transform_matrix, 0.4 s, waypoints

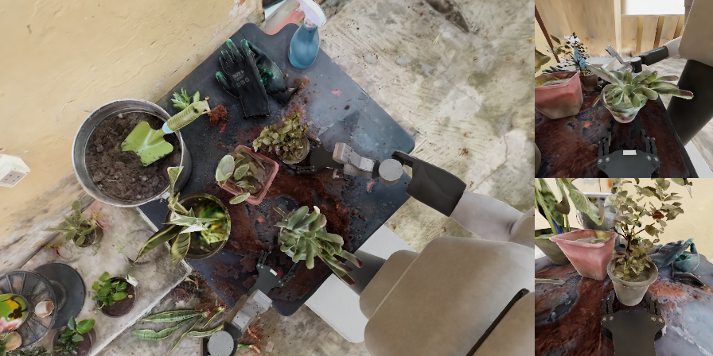R 389 -136 20, 86 40 -30, 42 -91 -1, 70. L 236 126 29, 3 -91 -41, -100 -3 1, 70. Camera 341 63 944, 8 -9 -99, -76 -64 0
right matrix: 0.278 0.418 0.865 0.389 0.115 -0.908 0.403 -0.136 0.954 -0.013 -0.301 0.020; gripper: 0.070
left matrix: 0.019 -0.999 0.029 0.236 -0.413 -0.035 -0.910 0.126 0.911 0.005 -0.413 0.029; gripper: 0.070

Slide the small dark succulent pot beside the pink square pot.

right matrix: 0.261 0.426 0.866 0.407 0.127 -0.905 0.406 -0.140 0.957 0.004 -0.291 0.023
left matrix: 0.019 -0.999 0.030 0.236 -0.413 -0.035 -0.910 0.125 0.911 0.005 -0.413 0.029
